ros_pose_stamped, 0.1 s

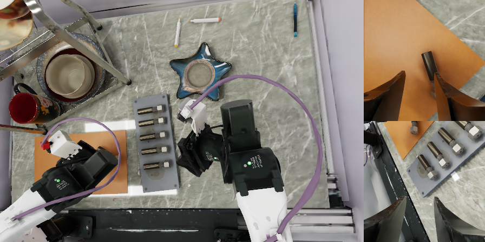R 274 -123 181, 5 85 -53, 70 -41 -58, 43. L 244 190 74, 42 51 -75, 71 -70 -8, 45. Camera 304 -194 707, 10 15 -98, 3 -99 -14
right_pose: {position: {x: 0.2736, y: -0.1230, z: 0.1810}, orientation: {x: -0.814, y: -0.322, z: -0.203, w: 0.440}}
right_gripper: {position: 0.0434}
left_pose: {position: {x: 0.2444, y: 0.1896, z: 0.0745}, orientation: {x: -0.868, y: -0.348, z: -0.310, w: 0.172}}
left_gripper: {position: 0.0446}

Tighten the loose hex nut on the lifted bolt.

right_pose: {position: {x: 0.2735, y: -0.1230, z: 0.1812}, orientation: {x: -0.813, y: -0.322, z: -0.204, w: 0.440}}
right_gripper: {position: 0.0439}
left_pose: {position: {x: 0.2526, y: 0.1784, z: 0.0854}, orientation: {x: -0.907, y: -0.226, z: -0.336, w: 0.118}}
left_gripper: {position: 0.0450}
